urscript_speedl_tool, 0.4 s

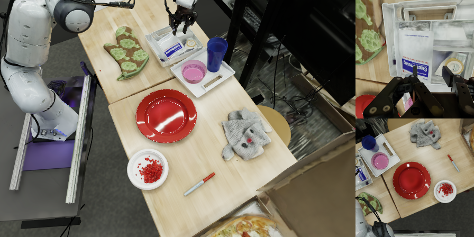R 1 801 857, -22 97 -12, 86 25 45, 51. Camera 915, -1 89 45, 100 1 0

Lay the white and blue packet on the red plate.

speedl(in_tool([0.000, -0.006, 0.094, -0.01, 0.00, -0.01]), a=5)
rq_move(106)
